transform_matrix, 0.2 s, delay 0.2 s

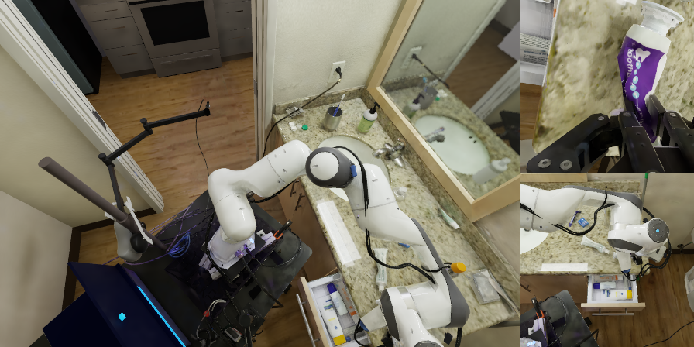R 635 110 48, 10 32 -94, 27 90 33, 20. Camera 296 -186 996, -35 39 -85, 74 67 0
matrix: -0.957 0.274 0.097 0.635 0.291 0.903 0.317 0.110 0.000 0.331 -0.944 0.048; gripper: 0.020

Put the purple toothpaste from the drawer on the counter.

matrix: -0.955 0.284 0.085 0.637 0.296 0.914 0.276 0.105 0.001 0.289 -0.957 0.033; gripper: 0.000
